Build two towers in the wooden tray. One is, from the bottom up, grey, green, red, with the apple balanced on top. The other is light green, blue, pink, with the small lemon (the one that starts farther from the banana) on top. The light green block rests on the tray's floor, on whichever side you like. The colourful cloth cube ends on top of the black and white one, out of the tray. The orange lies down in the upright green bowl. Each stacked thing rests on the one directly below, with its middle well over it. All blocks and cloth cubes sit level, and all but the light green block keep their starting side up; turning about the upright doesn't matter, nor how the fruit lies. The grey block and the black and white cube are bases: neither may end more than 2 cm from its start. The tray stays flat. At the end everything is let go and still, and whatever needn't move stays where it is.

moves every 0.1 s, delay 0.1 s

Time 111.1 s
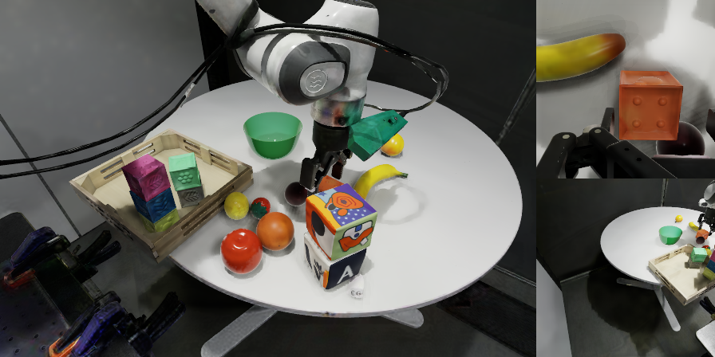C541 R525616367498600500430498428085e440483321

R510513505
R510510505
R511509506
R511508506
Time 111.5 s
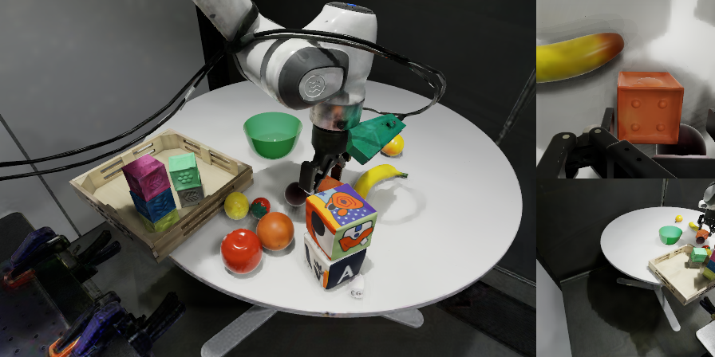C541 R525617367498600500430498428085e440484321

R511508506
R509508505
R507507504
R505504502
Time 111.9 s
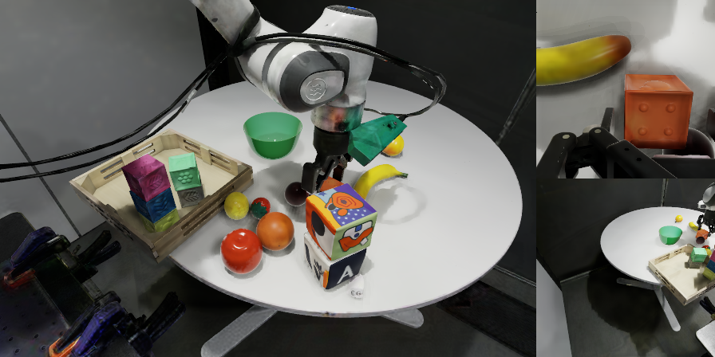C541 R527619368499600500430500428085e441485322

R503501501
hold
R500498500
R498498499
